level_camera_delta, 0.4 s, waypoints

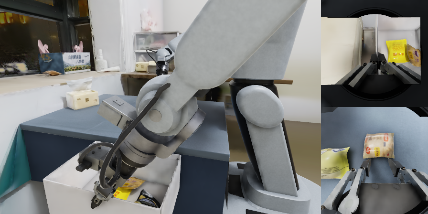R -3 261 987, -6 82 -57, -99 -1 10, 50. L -145 318 323, -54 83 16, 28 0 96, 3. Camera 272, 0 28 96, 100 0 0

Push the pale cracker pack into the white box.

R494498432497499501499 L500500500500500500497
